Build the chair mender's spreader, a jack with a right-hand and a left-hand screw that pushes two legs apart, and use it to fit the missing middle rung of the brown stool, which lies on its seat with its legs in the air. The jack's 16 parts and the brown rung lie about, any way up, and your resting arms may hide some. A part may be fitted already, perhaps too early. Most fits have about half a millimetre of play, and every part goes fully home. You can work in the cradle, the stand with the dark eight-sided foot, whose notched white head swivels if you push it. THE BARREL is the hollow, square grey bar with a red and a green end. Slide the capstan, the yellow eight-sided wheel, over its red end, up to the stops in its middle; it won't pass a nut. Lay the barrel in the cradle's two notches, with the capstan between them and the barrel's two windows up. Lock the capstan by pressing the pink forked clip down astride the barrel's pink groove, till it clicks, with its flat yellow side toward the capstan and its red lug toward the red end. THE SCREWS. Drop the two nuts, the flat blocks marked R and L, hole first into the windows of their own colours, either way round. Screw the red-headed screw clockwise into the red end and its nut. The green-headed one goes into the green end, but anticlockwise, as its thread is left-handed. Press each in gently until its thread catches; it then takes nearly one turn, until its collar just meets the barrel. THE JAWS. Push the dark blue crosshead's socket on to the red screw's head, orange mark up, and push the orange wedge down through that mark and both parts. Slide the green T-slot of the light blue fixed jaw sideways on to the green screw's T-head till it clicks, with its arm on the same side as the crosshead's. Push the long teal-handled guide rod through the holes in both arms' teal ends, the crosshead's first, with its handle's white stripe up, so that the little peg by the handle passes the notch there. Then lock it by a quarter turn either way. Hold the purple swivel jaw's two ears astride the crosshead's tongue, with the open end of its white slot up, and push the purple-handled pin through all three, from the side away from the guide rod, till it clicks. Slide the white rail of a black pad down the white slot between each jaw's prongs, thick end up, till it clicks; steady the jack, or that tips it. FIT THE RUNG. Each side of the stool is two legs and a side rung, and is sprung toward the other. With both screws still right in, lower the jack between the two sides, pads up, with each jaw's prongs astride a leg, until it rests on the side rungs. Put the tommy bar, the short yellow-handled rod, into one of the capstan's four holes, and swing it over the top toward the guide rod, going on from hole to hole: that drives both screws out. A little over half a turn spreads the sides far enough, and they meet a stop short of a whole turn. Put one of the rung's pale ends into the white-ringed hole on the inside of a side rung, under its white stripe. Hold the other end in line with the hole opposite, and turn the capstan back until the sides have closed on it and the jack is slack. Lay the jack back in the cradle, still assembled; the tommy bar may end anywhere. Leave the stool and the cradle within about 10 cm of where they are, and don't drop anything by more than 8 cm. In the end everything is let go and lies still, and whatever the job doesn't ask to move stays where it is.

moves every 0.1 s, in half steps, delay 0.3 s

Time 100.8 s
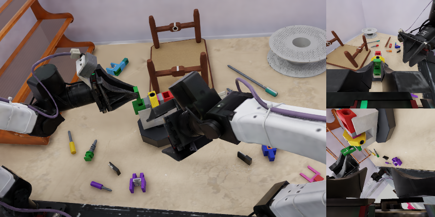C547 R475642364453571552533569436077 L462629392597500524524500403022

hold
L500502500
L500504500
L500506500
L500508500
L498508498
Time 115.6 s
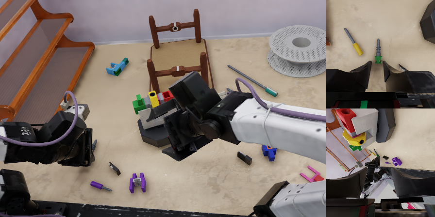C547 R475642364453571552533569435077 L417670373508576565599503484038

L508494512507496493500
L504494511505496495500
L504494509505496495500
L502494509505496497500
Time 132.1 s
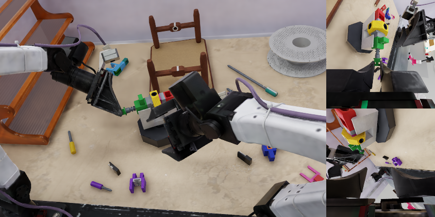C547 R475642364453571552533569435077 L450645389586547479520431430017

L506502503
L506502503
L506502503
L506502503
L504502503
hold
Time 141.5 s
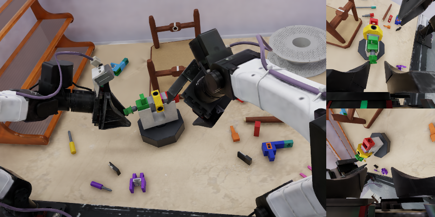C547 R491638378466578553568559457077 L454647386589541517523488404045

L499464528540494493500
L498470522528494493500
L496480513519496495500
L496484509517496495500
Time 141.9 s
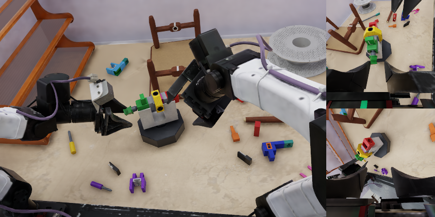C547 R491638378466578553568559457077 L454647388590534528522520404045

L497488506513496496500
L497490504509498498500
L500494502
hold
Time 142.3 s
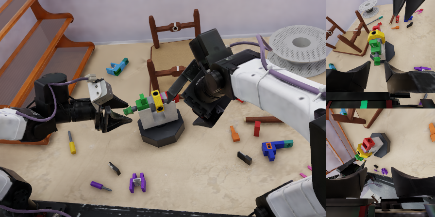C547 R491638378466578553568559457077 L454645390590530531523527407045

hold
hold
L498504500
L498504500
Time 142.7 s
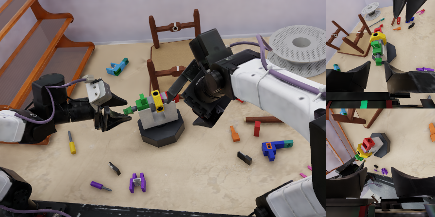C547 R491638378466578553568559457077 L454644390590528533524531408045

L500504500
L500504498
L500504498
L500504498
L500504498
L500504498
L500504498
L500504498
L500504498
L500502498
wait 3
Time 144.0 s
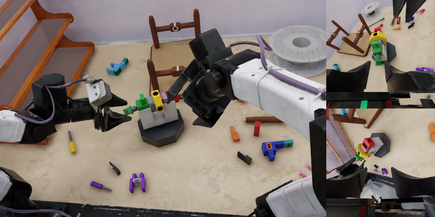C547 R491638378466578553568559457077 L454644390590528533524530408045

hold
L500496502
L499494504
L503494505500498500460
L507494505500498498460
L507492507502498498466
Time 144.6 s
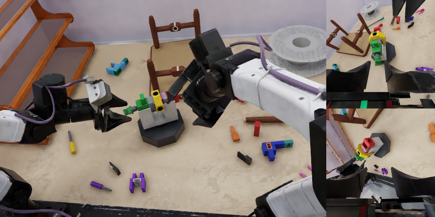C547 R491638378466578553568559457077 L454645390590529532523530407045

L504490509502496498483
L504490509502498498483
L504490509502498498483
L514490511485498493490
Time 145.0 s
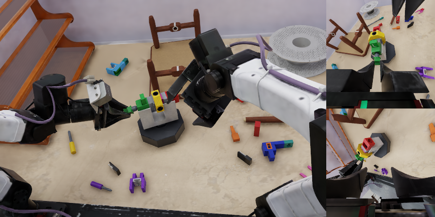C547 R491638378466578553568559457077 L454645390590529532523529407018

L514490511469498490490
L511490508454498485490
L505488505448498482490
L500488502444498482490
L496492499440498481490
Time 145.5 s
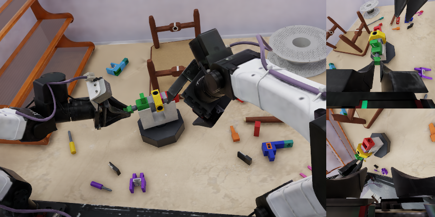C547 R491638378466578553568559457077 L454645390590530530524523406017

L496492499440498483490
L499492496440500481490
L500492498440500483490
L504492499440500481490
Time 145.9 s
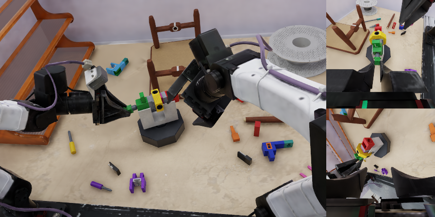C547 R491638378466578553568559457077 L454645391593530523525496403017

L508490501440500481490
L506488501440500481490
L506488501442500481490
L504488503444498482490
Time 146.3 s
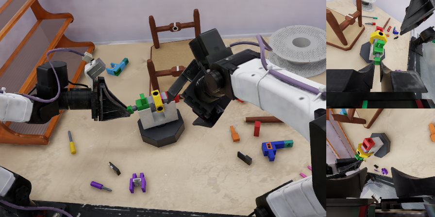C547 R491638378466578553568559457077 L454645391595528515524467409017

L504488503444498482490
L503488505444498482490
L504488503444498482490
L501486504442498483490
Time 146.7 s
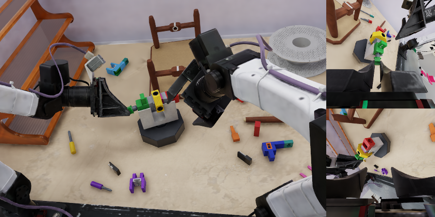C547 R491638378466578553568559457077 L454645390597524508521440423016

L501486504444498484490
L501486504444498484490
L501488504444498484490
L501486504444498482490
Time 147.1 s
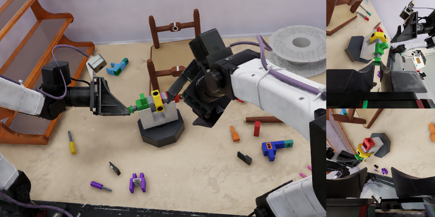C547 R491638378466578553568559457077 L454645390598518502516420442016

L499486506446496482490
L500486502446498482490
L498486502446496482490
L498486502446496482490
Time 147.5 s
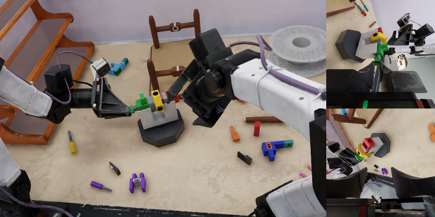C547 R491638378466578553568559457077 L455645390599511498509406468016

L498484502462494487490
L498484502477492492490
L498484502489492496490
L499488504496492497490
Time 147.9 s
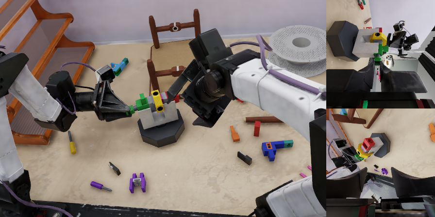C547 R491638378466578553568559457077 L455646390600502494502400494016

L500500500500500500490
L500500500
hold
hold
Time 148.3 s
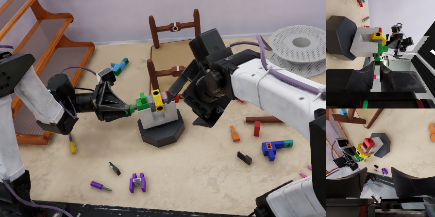C547 R491638378466578553568559457077 L455645390600500494500400502016

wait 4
L500500500500500500531
L500500500500500500531
L500500500500500500528
hold
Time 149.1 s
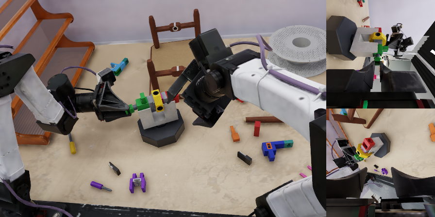C547 R491638378466578553568559457077 L455645390600500494500400502017

hold
hold
hold
L500496500500496500500
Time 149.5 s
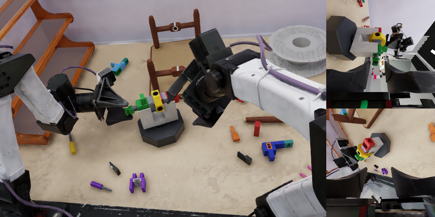C547 R491638378466578553568559457077 L455645390600500494500400502046

L500494502500494498500
L500494502526494505500
L498494500551494511500
L499492496572496517500
L497496495583498523500
L497516493582498527500
L499530494580498531500
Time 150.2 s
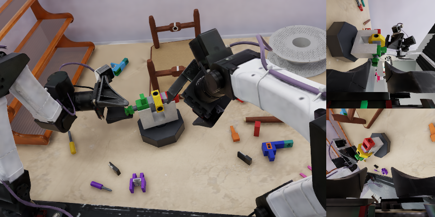C547 R491638378466578553568559457077 L455643391600502497502401488046

L501528496582498531500
L498522500584498530500
L498514502588498528500
L497512504588498528500
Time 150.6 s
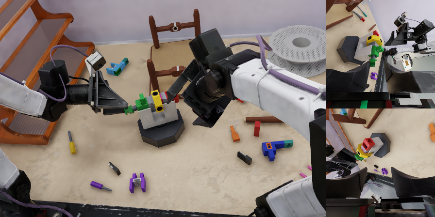C547 R491638378466578553568559457077 L455642391599513502512415449046

L496514501588498530500
L494520499588498530500
L490524498586498532500
L490524500586496530500
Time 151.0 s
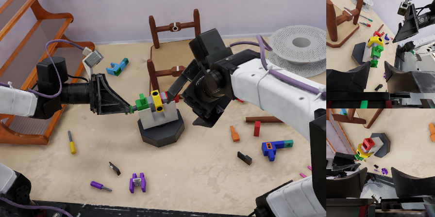C547 R491638378466578553568559457077 L456641391597522511521447418046

L491520504588496530500
L491516506588494528500
L492508511591494527500
L491500515595494524500
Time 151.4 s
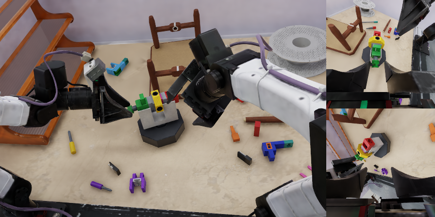C547 R491638378466578553568559457077 L456642390594528520524489404046

L493492517598494522500
L494486519600494520500
L496480520600494518500
L496474522601494516500
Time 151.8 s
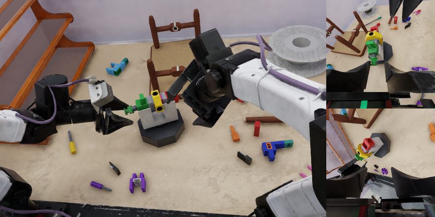C547 R491638378466578553568559457077 L455646388590531531521531407046

L496474522601494516500
L494472519601494516500
L495468515601496516500
L496466509601498514500
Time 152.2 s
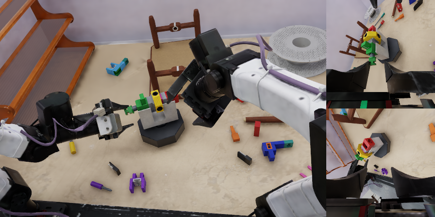C547 R491638378466578553568559457077 L455648388587526542513570429046

L497462506574498507500
L498460500549500501500
L497462495525502495500
L499468496516502493500
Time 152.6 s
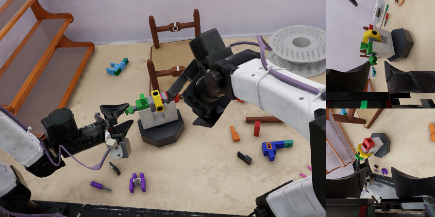C547 R491638378466578553568559457077 L455649391585516551502594466046

L497476495510500492500
L497484495505500495500
L497490495
L499496496
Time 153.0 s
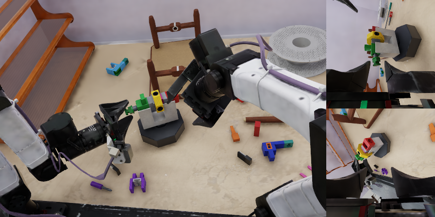C547 R491638378466578553568559457077 L455646391585510552501598481046

hold
hold
hold
hold
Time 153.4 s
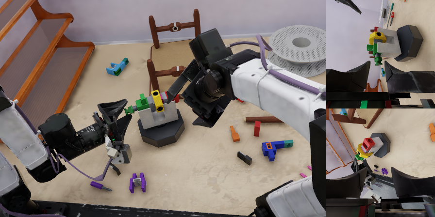C547 R491638378466578553568559457077 L455644390585508552502598482046

L500500500498500498460
L504498501498500498460
L504500501498500498466
L504500501498500498479
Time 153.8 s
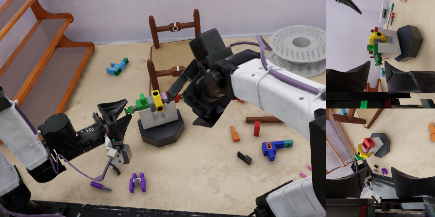C547 R491638378466578553568559457077 L455644390585507552502598483040

L504500503498500498479
L504500501498500498479
L511500506483500495490
L513500508467500490490
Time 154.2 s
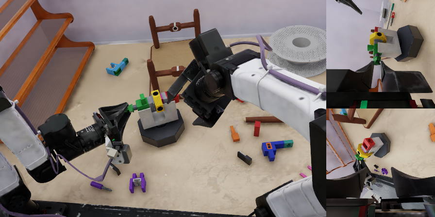C547 R491638378466578553568559457077 L455644390585507552502598483022

L517498509454500485490
L518500511446500486490
L521504508442502485490
L521506508440504485490
L519504506438506485490
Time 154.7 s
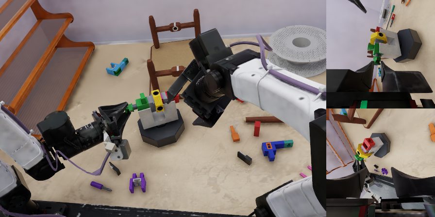C547 R491638378466578553568559457077 L455643390585509552507595471022

L517502505438506485490
L515500505438506485490
L514500503438506485490
L512500502438506485490
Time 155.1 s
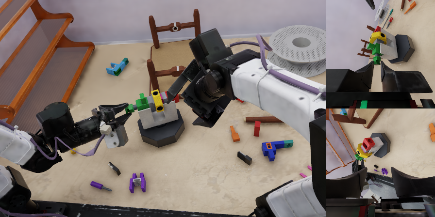C547 R491638378466578553568559457077 L455644390585516550515584448022

L510500502436506484490
L508500499436504484490
L508500499436504484490
L506498499438504485490
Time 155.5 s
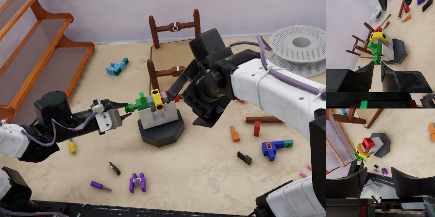C547 R491638378466578553568559457077 L455644391587522545521566428022

L506498499438504485490
L506498499438504485490
L508498499438504485490
L512498500438504485490
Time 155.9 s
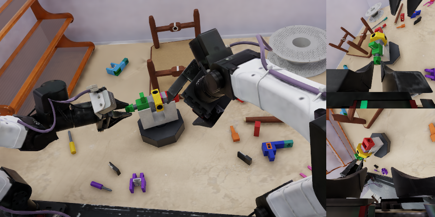C547 R491638378466578553568559457077 L455644391589526538525542413022

L514498503438504485490
L514496503438504485490
L510496502440504485490
L508494501440504485490
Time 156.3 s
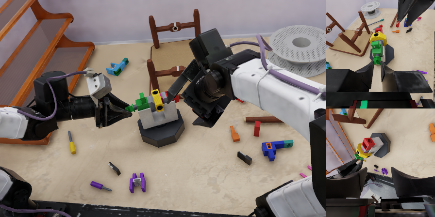C547 R491638378466578553568559457077 L455644391591528531528514405022

L504494503440502485490
L504494501440502485490
L502494500438502485490
L502494500438502483490
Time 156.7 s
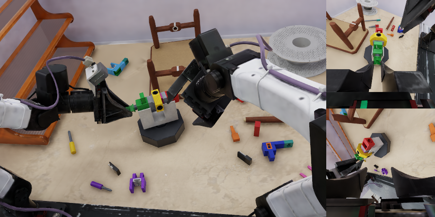C547 R491638378466578553568559457077 L455645391593529522527486405022

L504494503438502483490
L506494503440502483490
L509492504440504483490
L509492506440502483490
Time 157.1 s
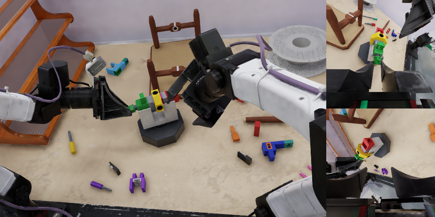C547 R491638378466578553568559457077 L455645391595527515526459413022

L507492505440502483490
L505492507440500485490
L502492509442500485490
L502492509440502485490
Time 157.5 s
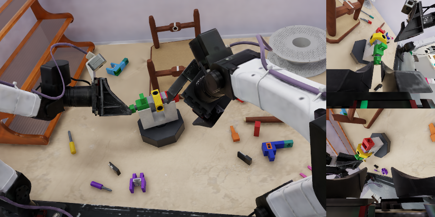C547 R491638378466578553568559457077 L456645391597522508521434428022

L502492509440502483490
L503492507440502483490
L503492507442502483490
L501490508442500485490
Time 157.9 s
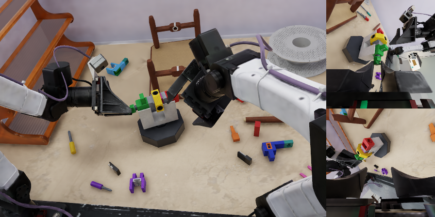C547 R491638378466578553568559457077 L456645391599516503516416448022

L501490506444500484490
L499490506444498484490
L499490506444498484490
L499490506459498488490
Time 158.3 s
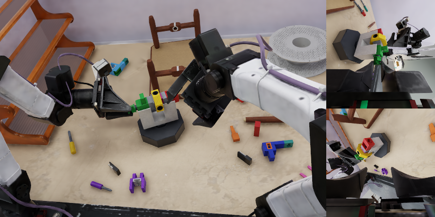C547 R491638378466578553568559457077 L456645391600509499508404474022

L499490506475498491490
L499490506489498496490
L499492506
L500500500500500500490
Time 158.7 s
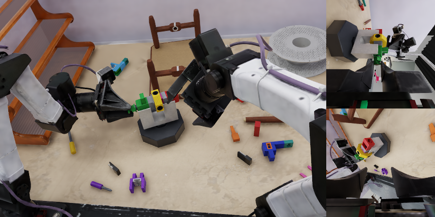C547 R491638378466578553568559457077 L456645391600502497502400498022

L500500500
hold
hold
hold
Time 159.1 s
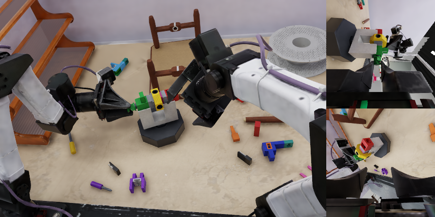C547 R491638378466578553568559457077 L456644391600501497501400501022

hold
hold
hold
L500502500500500500530
L500502500500500500530
L500500500500500500528
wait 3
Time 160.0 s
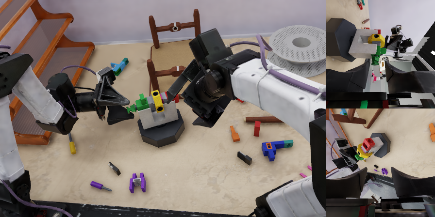C547 R491638378466578553568559457077 L456644391600501497501400501050

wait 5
L482500507
L465500516
L451500522
L443500522
L454494518513504506500
L468488517528508515500
